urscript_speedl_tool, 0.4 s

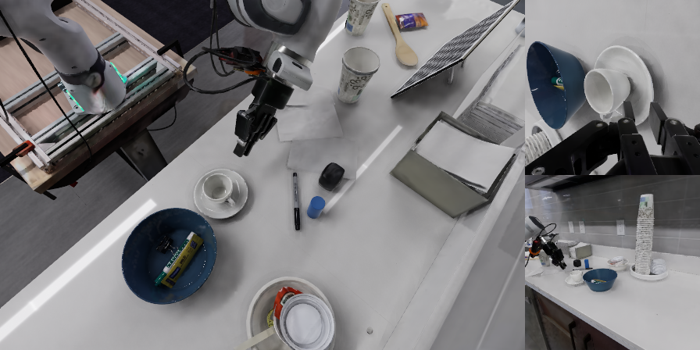R -42 524 327, -45 69 -57, 46 72 51, 20. Camera 605, 0 89 45, 100 0 0

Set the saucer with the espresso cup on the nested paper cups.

speedl(in_tool([0.000, 0.013, 0.015, 0.02, 0.01, 0.01]), a=5)
rq_move(197)
